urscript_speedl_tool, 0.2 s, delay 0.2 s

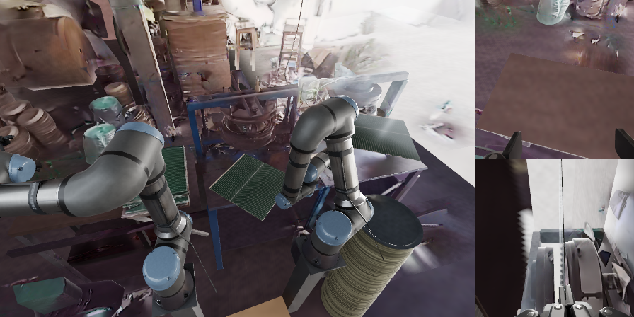R 527 731 872, 73 1 68, 0 100 0, 2. L -812 635 581, -27 82 51, 88 0 47, 88. Camera 1013, 0 69 72, 100 0 0

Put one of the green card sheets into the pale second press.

speedl(in_tool([0.032, 0.006, 0.086, 0.03, -0.23, -0.02]), a=5) # right
rq_move(255) # right
speedl(in_tool([0.000, 0.000, 0.000, 0.00, 0.00, 0.00]), a=5) # left
rq_move(0) # left
